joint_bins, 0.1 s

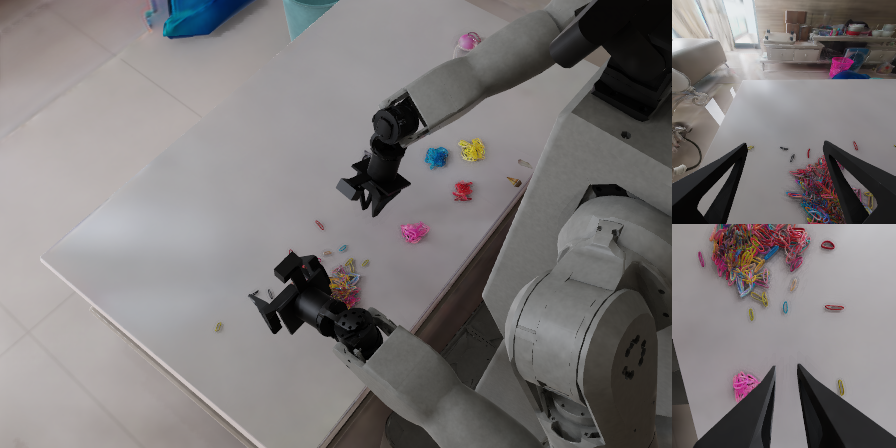R joints -58 -45 94 103 -36 -48 30, 445 -43 63, -4 35 -94, 99 -12 -9, 24. L joints -31 4 2 -126 5 26 0, 446 237 158, 93 -2 -36, -2 -100 2, 89. Camera 21 564 1209, 34 -40 -85, -76 -65 0

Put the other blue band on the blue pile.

127 134 129 125 129 128 130 71 128 128 128 128 128 128 128 253
